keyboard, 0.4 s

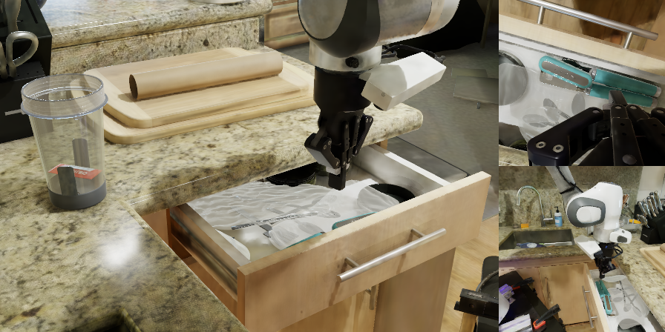R 121 409 748, 1 100 1, -66 1 -75, 0. Camera 590, 0 46 89, 100 0 0

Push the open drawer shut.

-
